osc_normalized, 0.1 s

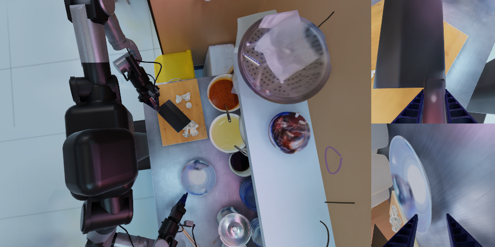R 243 -331 44, 59 56 -58, -42 -41 -81, 41. L 147 195 111, 29 -70 -65, -80 -55 24, 29. Camera 285 2 1072, 1 8 -100, 99 -14 0

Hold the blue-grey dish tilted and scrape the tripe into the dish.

[0.014, 0.011, -0.003, 0.000, 0.000, 0.000, 0.19, 0.000, 0.000, 0.000, 0.000, 0.000, 0.000, 1.00]
